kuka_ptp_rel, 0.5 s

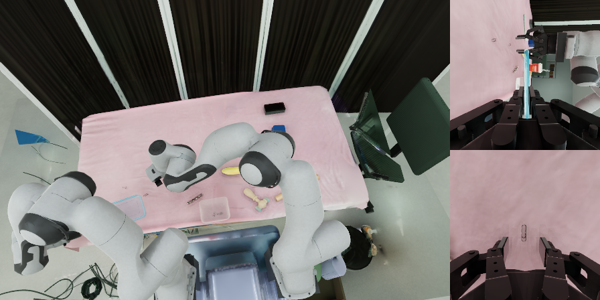R joints 15 41 38 -107 -35 136 -91, 401 236 43, 0 0 -100, 88 48 -1, 40. L joints 44 41 30 -115 -45 66 41, 235 513 113, 30 -94 -16, 5 -15 99, 6. Camera -114 18 1243, 48 -3 -88, -11 -99 -2

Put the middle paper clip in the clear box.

R: PTP_REL {A1 0.81, A2 0.93, A3 -1.09, A4 0.28, A5 -0.39, A6 0.88, A7 0.16}
L: GRIP(0.0)
